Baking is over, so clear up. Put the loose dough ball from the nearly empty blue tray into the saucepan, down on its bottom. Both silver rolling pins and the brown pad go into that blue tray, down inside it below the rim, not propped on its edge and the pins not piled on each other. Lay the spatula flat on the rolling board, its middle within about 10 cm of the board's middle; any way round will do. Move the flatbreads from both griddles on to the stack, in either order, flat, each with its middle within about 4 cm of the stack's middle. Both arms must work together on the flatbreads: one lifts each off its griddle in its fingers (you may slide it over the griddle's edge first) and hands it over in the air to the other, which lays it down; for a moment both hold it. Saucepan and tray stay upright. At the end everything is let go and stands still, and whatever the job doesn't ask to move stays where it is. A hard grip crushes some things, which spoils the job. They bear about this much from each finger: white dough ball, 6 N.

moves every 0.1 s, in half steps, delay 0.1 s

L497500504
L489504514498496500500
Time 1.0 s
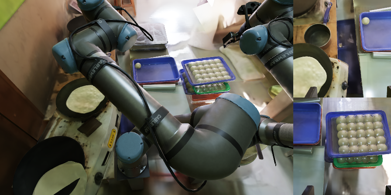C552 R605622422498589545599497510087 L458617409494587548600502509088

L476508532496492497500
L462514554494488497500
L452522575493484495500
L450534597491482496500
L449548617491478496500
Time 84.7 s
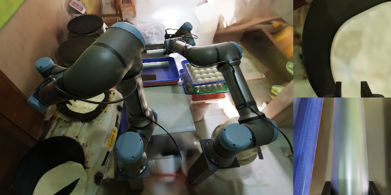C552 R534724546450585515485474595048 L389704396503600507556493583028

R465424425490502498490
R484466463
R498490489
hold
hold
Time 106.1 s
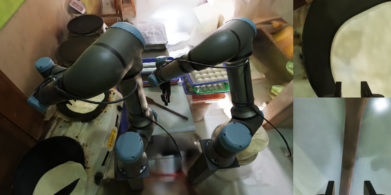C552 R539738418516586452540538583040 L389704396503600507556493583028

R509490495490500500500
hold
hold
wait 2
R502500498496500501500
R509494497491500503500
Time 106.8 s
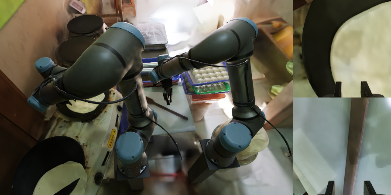C552 R541736417516583446540545580040 L389704396503600507556493583028

R517486495481500505500
R526474492472500507500
R530464491463502512500
R534452490458506517500
R534440494454510520500
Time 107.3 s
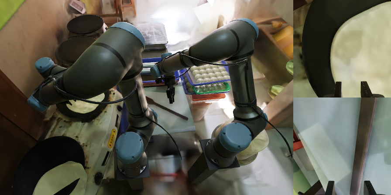C552 R546730416510569429537564567040 L389704396503600507556493583028

R533428498451514526500
R530418505450520530500
R528412513454524532500
R526406523455528535500
R525404531461532536500
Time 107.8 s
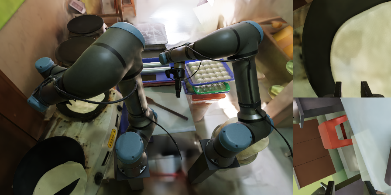C552 R553713416488541409528589536040 L389704396503600507556493583028

R524406539463536534500
R521412544470536531500
R520420550474536530500
R518430548481534525500
R517444544486530520500
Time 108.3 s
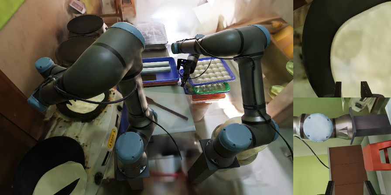C552 R558693426456510411508599507040 L389704396503600507556493583028

R514460533489522514500
R510476522494514509500
R505490509497506504500
R502498502
hold
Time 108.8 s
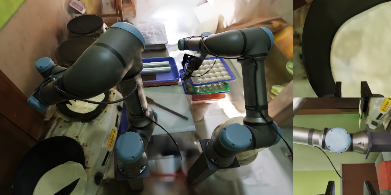C552 R560686431444500417500600500040 L389704396503600507556493583028

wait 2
L496512499500500500507
L492522501500500500507
L490530500500500500513
L490530500500500500506
L490530498500500500512
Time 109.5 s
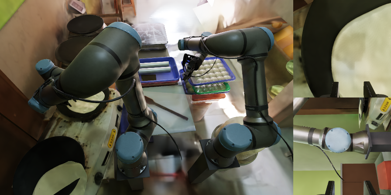C552 R560686432444500417500600500040 L388708397502600507556493583041

L490530498500500500506
L492530499500500500512
L492530501498500500506
L492530501498500500509
L494528501
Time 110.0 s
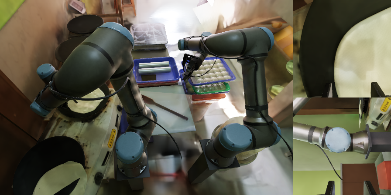C552 R560686432444500417500600500040 L386715396503600507556493583054

L496522501
L502522500
L508514510
L515508519
L517502527
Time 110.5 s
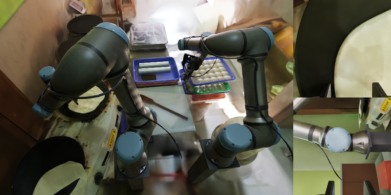C552 R560686432444500417500600500040 L386719397502600507556493583057

L516500527
L516500527
L516500525
L518502526
L516502527
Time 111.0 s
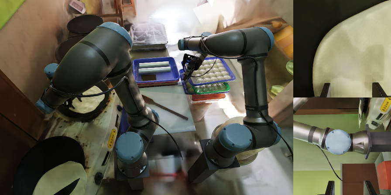C552 R560686432444500417500600500040 L390719403503600506556493583057

L516502527
L516500527
L517500527
L517500527
L517502527
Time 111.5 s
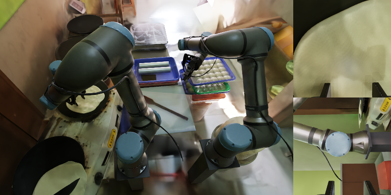C552 R560686432444500417500600500040 L394719409502600506556493583057

L517502527
L517500527
L516500527
L516500525
L516502525
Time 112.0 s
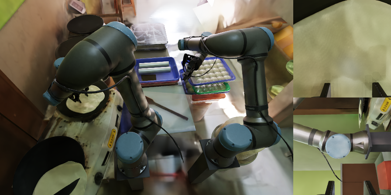C552 R560686432444500417500600500040 L397719415502600506556493583057

L513502517
L511502516
L509500516
L511500518
L509498516
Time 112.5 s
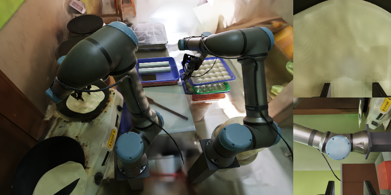C552 R560686432444500417500600500040 L400719419502600506556493583057

L510498514
L510496514
L506498509
L503488505497502504500
L502478502493502507500
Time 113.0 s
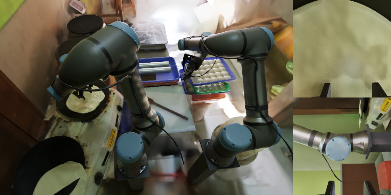C552 R560686432444500417500600500040 L402719421502600506556494583057

L502470502483504515500
L503468507476504522500
L503478505481504517500
L501488504493502507500
hold
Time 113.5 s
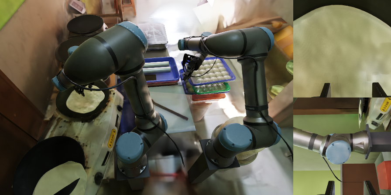C552 R560686432444500417500600500040 L403714422491599494558510581057

hold
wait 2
L502500500498500500500
L514500502490496498500
L530500505478494498500
L545498508468492498500
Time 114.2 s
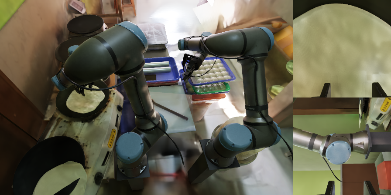C552 R560686432444500417500600500040 L404713422492599489556514582057

L555494508462492499500
L564484507455492502500
L568474506452494508500
L566464508451498512500
L562458507454502516500
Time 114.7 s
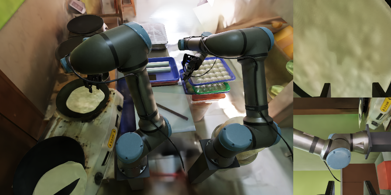C552 R560686432444500417500600500040 L417709424491591459551539576057

L555454510458504517500
L547456508466506518500
L535464510475506516500
L521476506484504511500
L509490504491502505500
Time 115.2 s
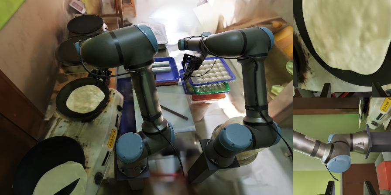C552 R560686432444500417500600500040 L427700426479574437547565560057

hold
hold
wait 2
L501504508495502503500
L505510531486506512500
L511522565471514525500
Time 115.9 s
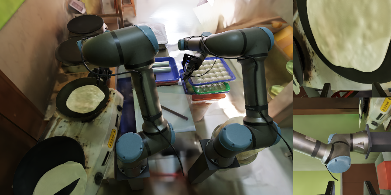C552 R560686432444500417500600500040 L428699427476571434546568557057

L523534598462524540500
L536548620461534548500
L550558633465540551500
L559564626472542546500
L560562608479540537500
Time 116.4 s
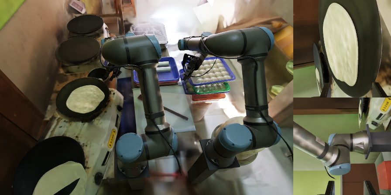C552 R560686432444500417500600500040 L437710454438535429526594523057

L545544569488528524500
L523522532494514511500
L505506507
hold
hold
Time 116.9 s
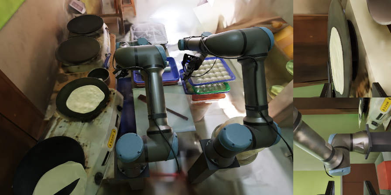C552 R560686432444500417500600500040 L442715463427524436518597515057

hold
L469472468502484490500
L418422412505458470500
L402400389509446461500
L438432428507466473500
L483480479504490491500
hold
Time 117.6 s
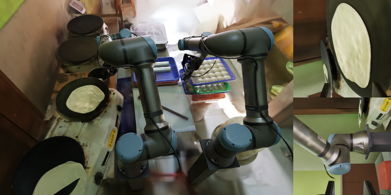C552 R560686432444500417500600500040 L429702448450538422531592525057

hold
L500496500
L500496500
hold
hold
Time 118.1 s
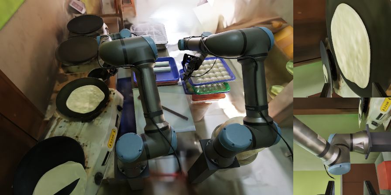C552 R560686432444500417500600500040 L429702448450538422531592525057

L497500495500498498500
L485502481503492492500
L469506460509482483500
L452508439515474474500
L440512424520470467500
L436516414529470462500
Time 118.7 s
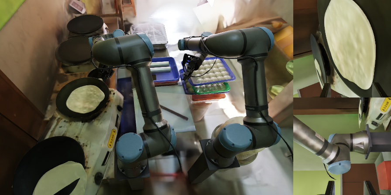C552 R560686432444500417500600500040 L423704440464548420538586534057

L433518407538470460500
L434518405546472459500
L433518409552474460500
L434516413559480464500
L437510420564486471500
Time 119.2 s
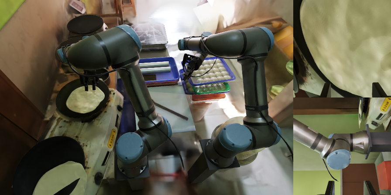C552 R560686432444500417500600500040 L408708420500578437549555568057

L440504424566494481500
L443498433565498491500
L448492438561504499500
L453486447556506506500
L460482452547508510500
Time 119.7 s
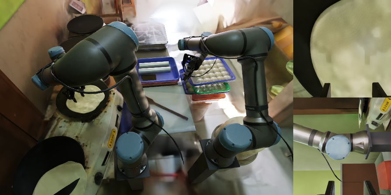C552 R560686432444500417500600500040 L395708404511598483552509585057

L466482462538506513500
L477486470527506511500
L487492481517504507500
L493496493508502503500
hold
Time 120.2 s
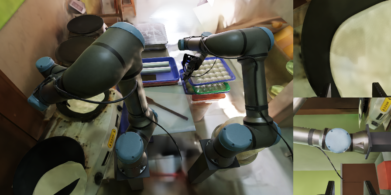C552 R560686432444500417500600500040 L389704396503600507556493583057

hold
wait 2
L496510499
L492520499
L490530498
L488530498
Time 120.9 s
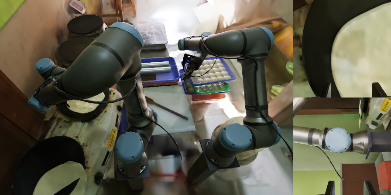C552 R560686432444500417500600500040 L388707396502600507556493583057

L489530496
L489530496
L491530496
L490530498
L492528499
